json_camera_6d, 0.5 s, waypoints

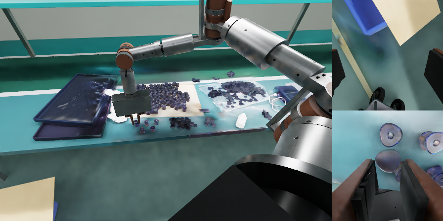R -136 45 709, 0 73 68, 96 -18 20, 19. L -661 414 456, -16 58 80, 24 -76 60, 72. Base. Head -35 43. Camera 582, 0 -73 -68
{"right": {"position": [-0.136, 0.045, 0.709], "rotation": [-0.270, -0.660, 0.701, 0.963, -0.183, 0.199], "gripper": 0.019}, "left": {"position": [-0.661, 0.414, 0.456], "rotation": [-0.958, -0.286, 0.021, 0.241, -0.761, 0.603], "gripper": 0.072}, "base": [0.000, 0.000, 0.000], "head": [-0.619, 0.750]}

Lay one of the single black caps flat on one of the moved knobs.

{"right": {"position": [-0.139, 0.044, 0.715], "rotation": [-0.272, -0.658, 0.702, 0.962, -0.183, 0.201], "gripper": 0.013}, "left": {"position": [-0.661, 0.414, 0.456], "rotation": [-0.958, -0.286, 0.021, 0.240, -0.761, 0.603], "gripper": 0.072}, "base": [0.000, 0.000, -0.001], "head": [-0.616, 0.750]}
